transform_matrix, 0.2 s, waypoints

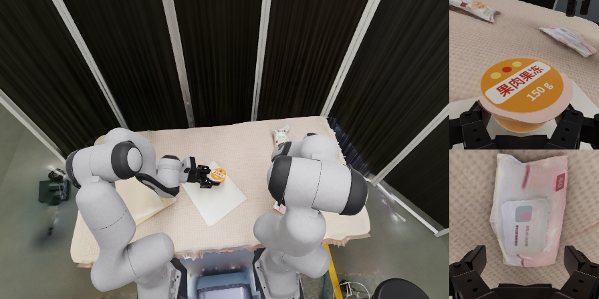R 296 -373 88, -20 16 -97, -63 -78 0, 79. L 413 -29 58, -1 -91 -42, -97 -10 23, 62. Camera -193 -41 1203, 56 -3 -83, -10 -99 -3
right matrix: 0.749 -0.631 -0.203 0.296 -0.609 -0.776 0.163 -0.373 -0.260 0.001 -0.966 0.088; gripper: 0.079
left matrix: 0.251 -0.968 -0.006 0.413 -0.406 -0.099 -0.908 -0.029 0.879 0.231 -0.418 0.058; gripper: 0.062

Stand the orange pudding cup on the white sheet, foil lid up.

right matrix: 0.749 -0.631 -0.204 0.295 -0.610 -0.776 0.160 -0.373 -0.260 0.005 -0.966 0.090
left matrix: 0.047 -0.999 0.001 0.378 -0.406 -0.020 -0.914 0.019 0.913 0.042 -0.406 0.053; gripper: 0.022
